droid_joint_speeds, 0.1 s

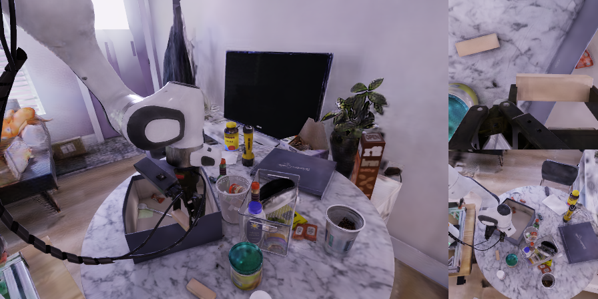R joints 7 5 -14 -149 3 147 -3, 397 -51 147, -14 2 -99, 13 99 0, 75. Camera 140 -434 571, 67 59 -45, 65 -76 -4

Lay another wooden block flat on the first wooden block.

[-0.17, 0.13, -0.12, -0.08, -0.02, 0.24, -0.53, 0.60]
